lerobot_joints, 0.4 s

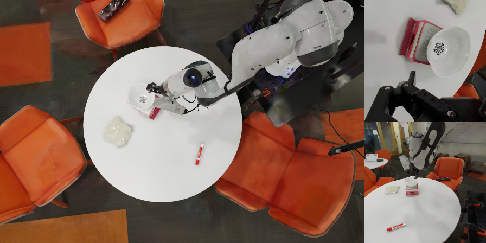R joints 27 29 -40 -123 1 168 127, 648 -169 226, 33 -33 -88, 63 -62 47, 88. Camera 726 174 1297, -10 -15 -98, -84 54 0
{"j1.pos": 27.2, "j2.pos": 29.3, "j3.pos": -39.6, "j4.pos": -122.8, "j5.pos": 1.3, "j6.pos": 168.4, "j7.pos": 127.4, "grip.pos": 100}

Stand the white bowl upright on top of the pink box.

{"done": true}
